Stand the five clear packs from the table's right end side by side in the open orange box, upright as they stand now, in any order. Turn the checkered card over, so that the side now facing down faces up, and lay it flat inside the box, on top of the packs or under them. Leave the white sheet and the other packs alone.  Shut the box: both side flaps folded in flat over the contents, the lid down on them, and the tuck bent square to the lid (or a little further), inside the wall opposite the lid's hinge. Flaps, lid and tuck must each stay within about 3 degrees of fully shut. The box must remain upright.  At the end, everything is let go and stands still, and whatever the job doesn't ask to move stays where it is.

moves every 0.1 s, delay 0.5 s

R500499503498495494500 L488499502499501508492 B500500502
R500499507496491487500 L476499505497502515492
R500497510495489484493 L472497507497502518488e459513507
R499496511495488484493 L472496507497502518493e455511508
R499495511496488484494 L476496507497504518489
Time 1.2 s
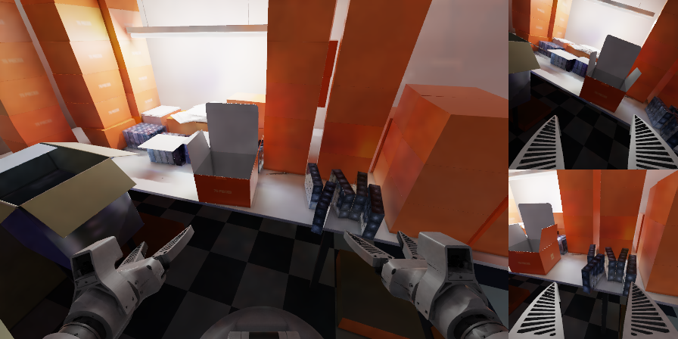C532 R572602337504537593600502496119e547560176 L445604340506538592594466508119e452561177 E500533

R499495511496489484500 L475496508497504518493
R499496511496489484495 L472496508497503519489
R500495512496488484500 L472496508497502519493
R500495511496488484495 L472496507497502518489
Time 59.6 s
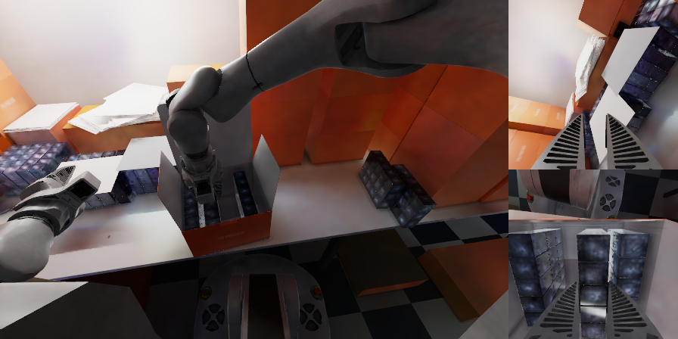C545 R465634351494598520404499474048e547519321 L381600347458534584545588486036e393551198 E500544

R501506503
R502504502
R502503502
R502503502
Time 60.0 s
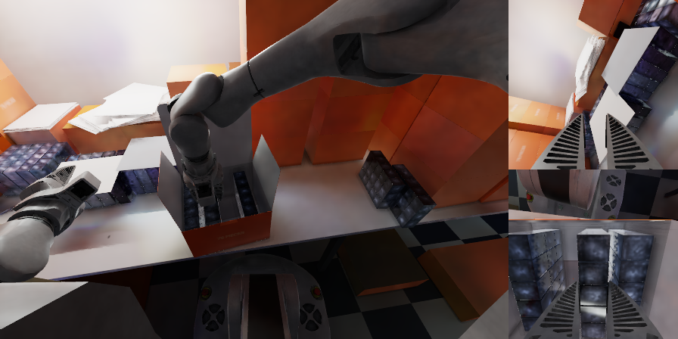C545 R465636351494598520404499474048e548522321 L381600347458534584545588486036e393551198 E500544

R502503502
R502503502
R501502501
hold
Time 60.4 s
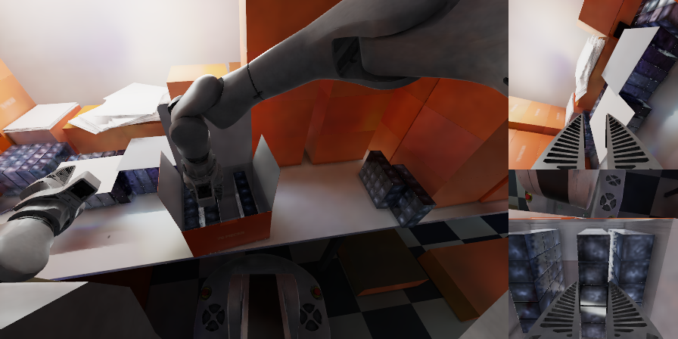C545 R465637351494598520403499474048e548523321 L381600347458534584545588486036e393551198 E500544

hold
hold
R501500500500500500514
R501500500500500500505
hold
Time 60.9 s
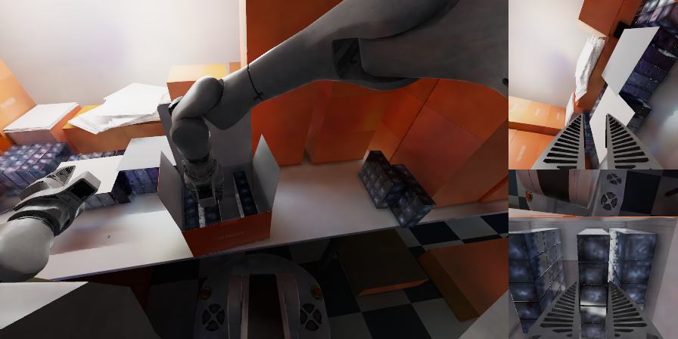C545 R465638352494598520404500474048e548523321 L381600347458534584545588486036e393551198 E500544

hold
hold
hold
hold
R500480500
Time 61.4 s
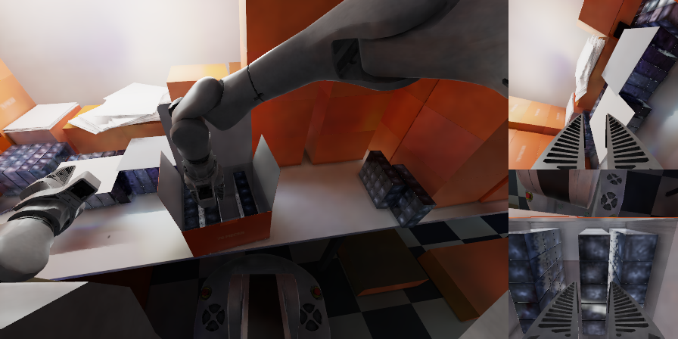C545 R465638352494598520404500474054e548523321 L381600347458534584545588486036e393551198 E500544

R500461500
R502446501
R507442502
R510439504
R511439504
R517441506
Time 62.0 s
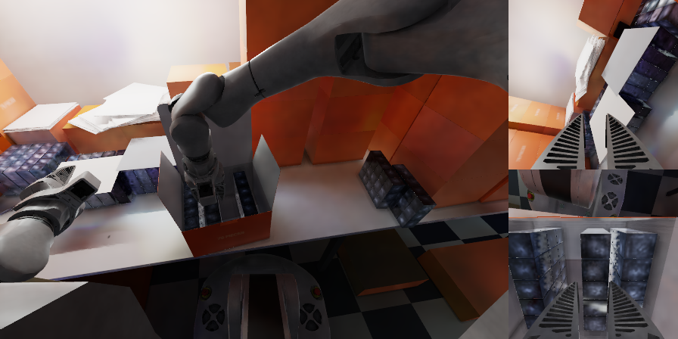C545 R466634352494598521404500474052e549520321 L381600347458534584545588486036e393551198 E500544

R523444507
R528458508e525463492
R529472508e525467491
R521482506
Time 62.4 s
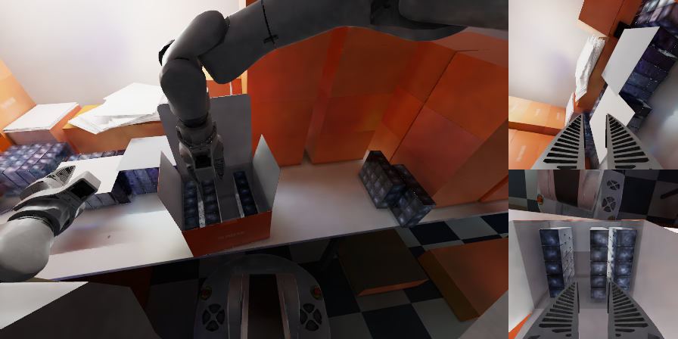C545 R469612353494598520403500474052e554507321 L381600347458534584545588486036e393551198 E500544

R522489505
R529494505
R534495508e526487492
R534497509e525488491
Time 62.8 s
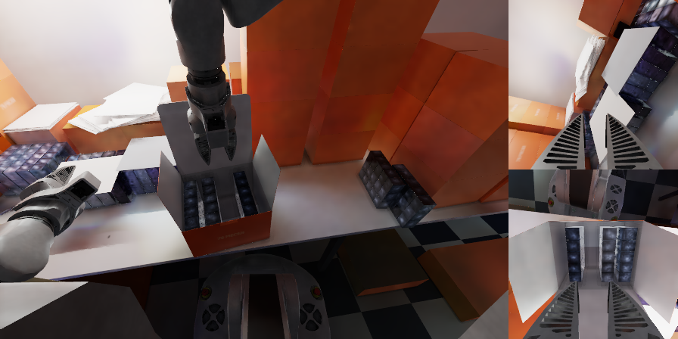C545 R479594356494598521403500474052e563495319 L381600347458534584545588486036e393551198 E500544

R533495510
R534497509
R533498508
R534498508
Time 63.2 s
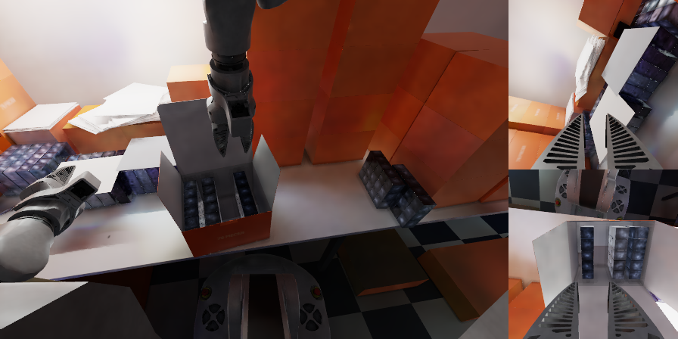C545 R489590358494598520403500474052e572490317 L381600347458534584545588486036e393551198 E500544

R534498509
R534499509499501501500
R533500508
R534501508
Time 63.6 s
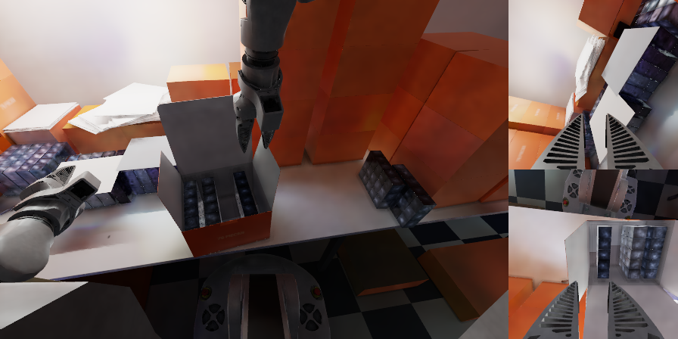C545 R503590363494598521403500474052e582488315 L381600347458534584545588486036e393551198 E500544

R534503508500501500504
R534505507
R532506507500502500500
R532507506
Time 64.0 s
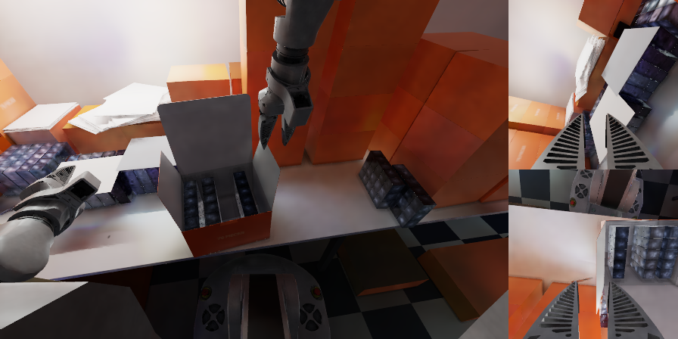C545 R517590366494598520403499474052e592489312 L381600347458534584545588486036e393551198 E500544

R532509506499502500500e520517493
R533510506499502501500e519519493
R533511507499503501500
R532510506
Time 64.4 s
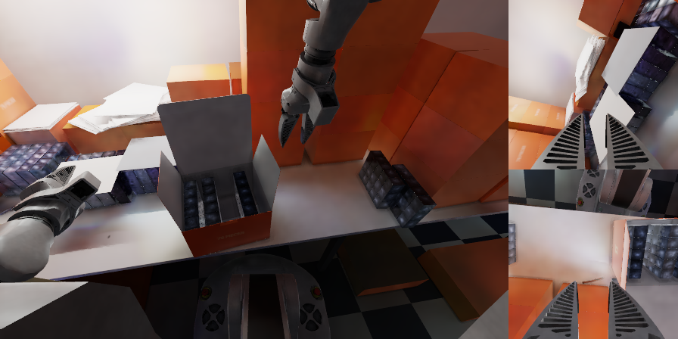C545 R531592370494598521403500476055e600492308 L381600347458534584545588486036e393551198 E500544

R534511506500503500500
R534511506
R533511506499503500500
R533512505499503500500
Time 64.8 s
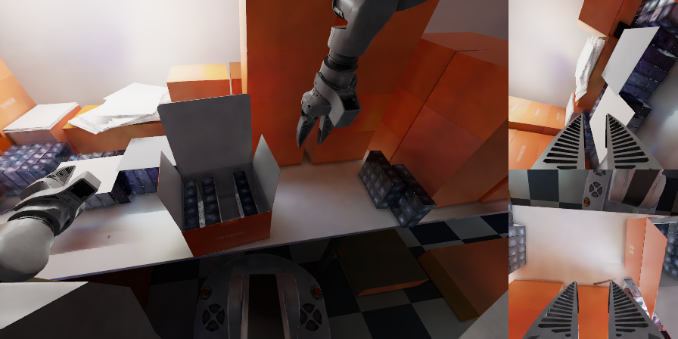C545 R544596374495598521402499479055e607497305 L381600347458534584545588486036e393551198 E500544

R533512506e511518494
R533512505499502500500e510518494
R532512505499503501500
R532511506499503501500
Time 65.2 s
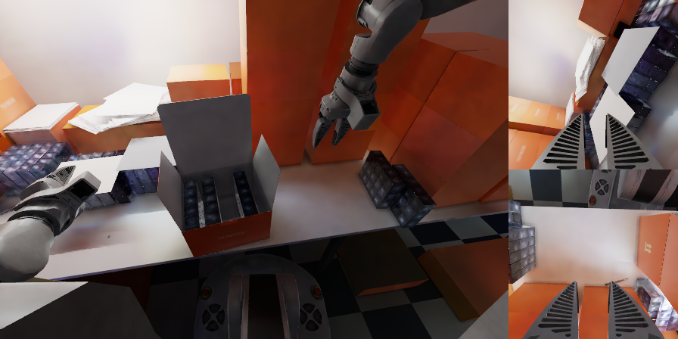C545 R557599377496598521402499482055e613502302 L381600347458534584545588486036e393551198 E500544

R532510507499503501500
R532510507500503500500
R531510506
R531509506500502501500
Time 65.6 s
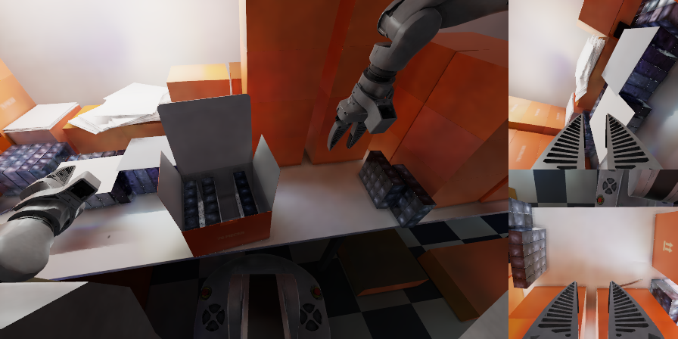C545 R571604380497598521401500485055e617507300 L381600347458534584545588486036e393551198 E500544

R532510506499503501500
R532510506499503500500
R531510507499503500500
R530510507
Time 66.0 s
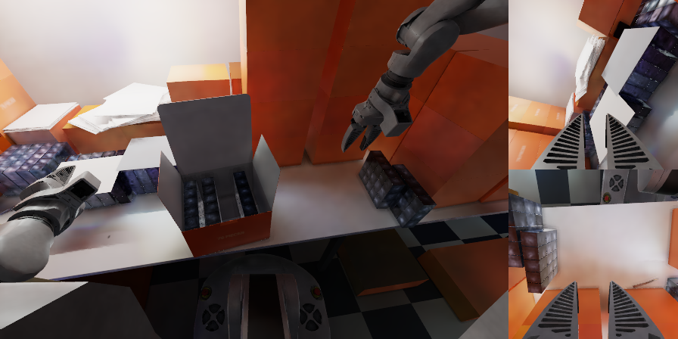C545 R585609383498598521401500489055e619511298 L381600347458534584545588486036e393551198 E500544

R530510507500502500500
R530511506500503501500
R530510506500503501500
R530510506
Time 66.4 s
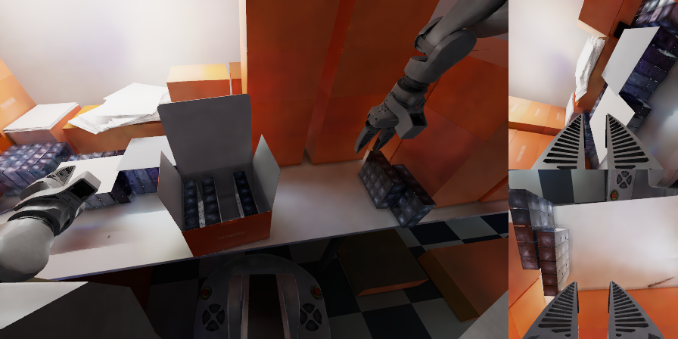C545 R598613387498598521400500493055e620515298 L381600347458534584545588486036e393551198 E500544

R516506504499501500500
R513508503499502500500e493499507
R515510505e493499507
R517505510
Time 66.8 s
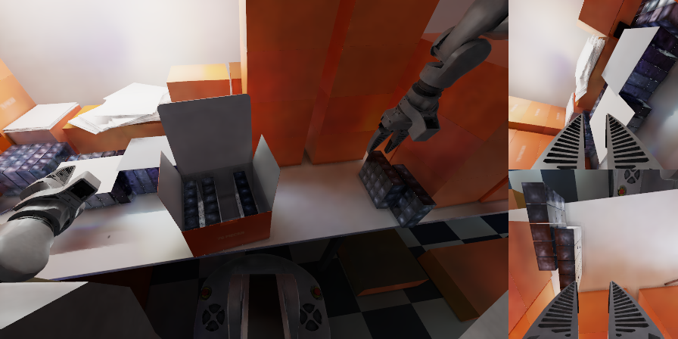C545 R612617390499598521400499496055e619518299 L381600347458534584545588486036e393551198 E500544

R508502507
R505507503
R504509503
R504510502500501500500
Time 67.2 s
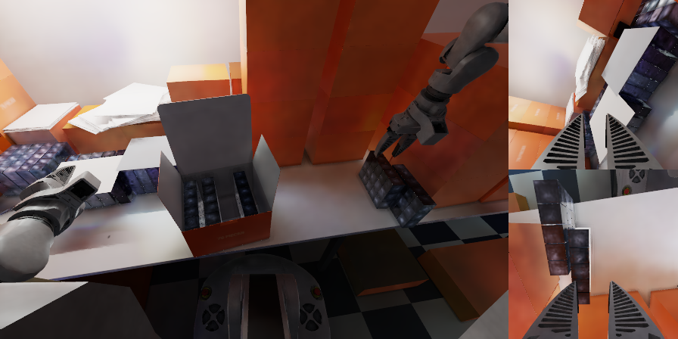C545 R620621391499598520400499498055e617519301 L381600347458534584545588486036e393551198 E500544

R503509502
R502507502
R502506501
R502506501
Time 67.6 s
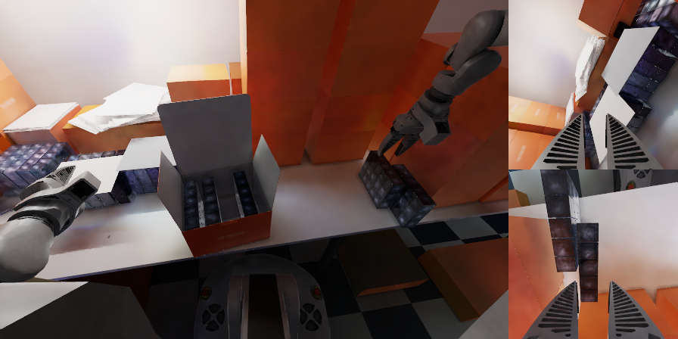C545 R624623393499598521400499499055e615520303 L381600347458534584545588486036e393551198 E500544

R502506501
R502506501
R502504501e497497503
Re497496502
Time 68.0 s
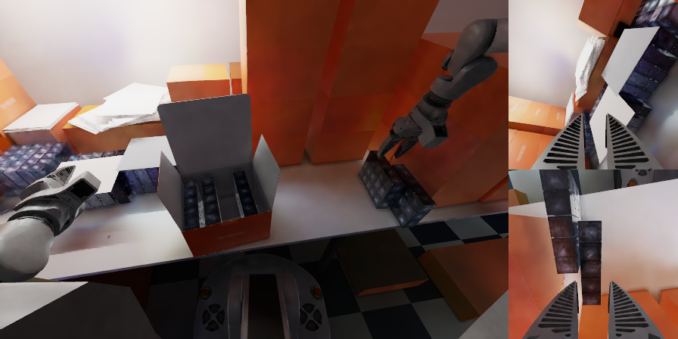C545 R625626394499598521400499499055e614522304 L381600347458534584545588486036e393551198 E500544

R495495507
R495496504
R496497503
R496497503
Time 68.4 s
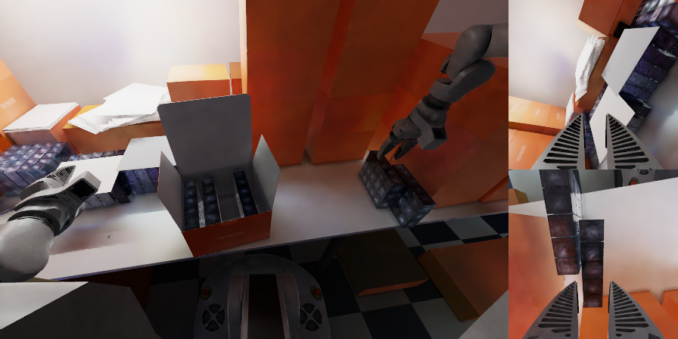C545 R627629394499598520400499500055e613523304 L381600347458534584545588486036e393551198 E500544

R497498502
R498499502
hold
hold
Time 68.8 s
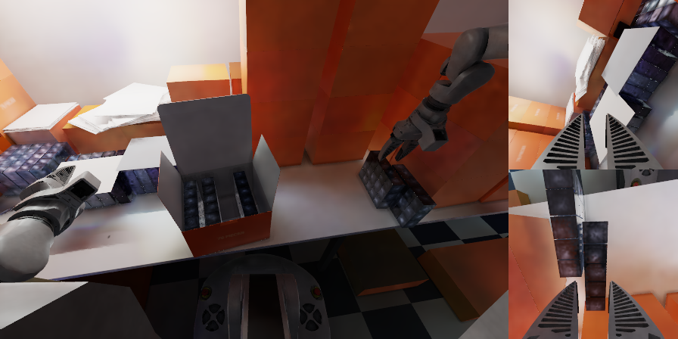C545 R627629394500598520400500499055e613522305 L381600347458534584545588486036e393551198 E500544

hold
hold
R500508501
R500515503
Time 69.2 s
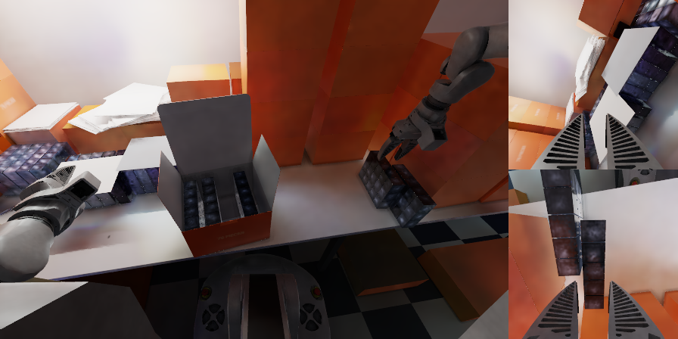C545 R627629395499598521400499499055e613522305 L381600347458534584545588486036e393551198 E500544

R499520503
R500522502
R501521502
R501520502
R501513500499499499491
R502506498499499499491
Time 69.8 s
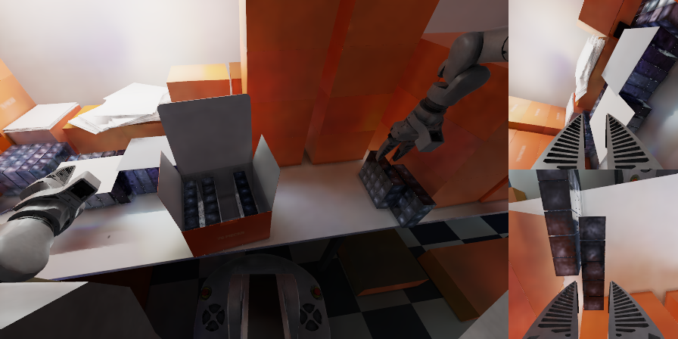C545 R626632396499598521400499500055e611525306 L381600347458534584545588486036e393551198 E500544

R503502498499499499483
R504502497499499499483
R504502497499500499483
R503502497500500499491
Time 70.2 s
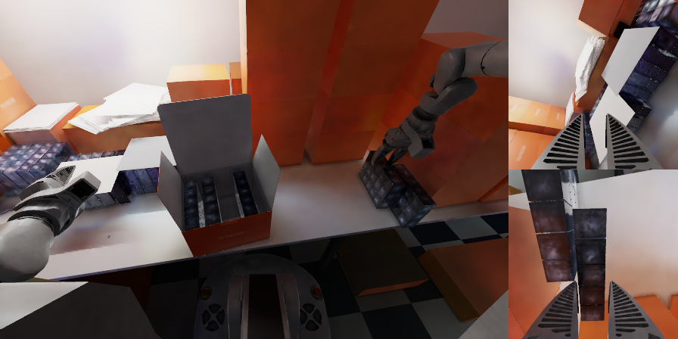C545 R626639398498598521400498500053e608530308 L381600347458534584545588486036e393551198 E500544

R503502497500500499491
R499487497499500500491
R496474497
R494464501
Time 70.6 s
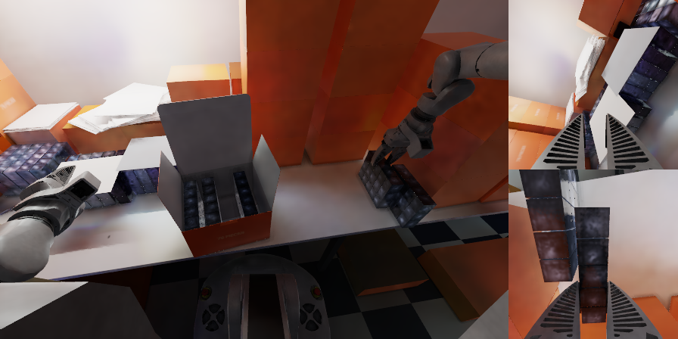C545 R625639398498598521400498499047e607531309 L381600347458534584545588486036e393551198 E500544

R494462502
R494476502
R496489503
R497496502
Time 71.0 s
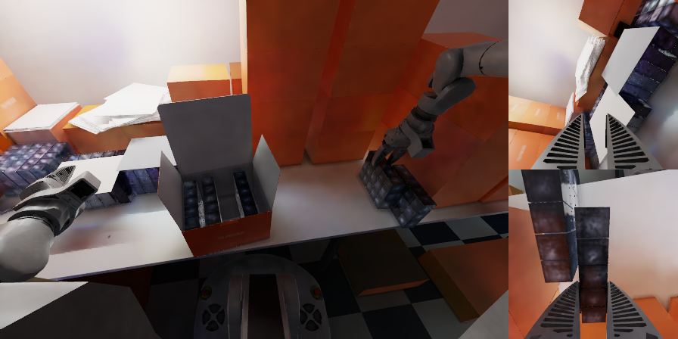C545 R625637397499598520400499499047e608529308 L380600347458534584545588486036e393551198 E500544

R497497502
R497497502
R497497502
R497498502
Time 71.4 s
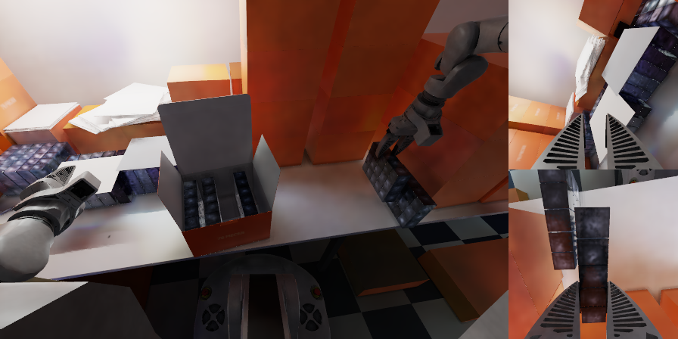C545 R624627397500598520400500499047e610522307 L381600347458534584545588486036e393551198 E500544

R498499501
hold
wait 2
R479487496500499500490
R460475492500497500490
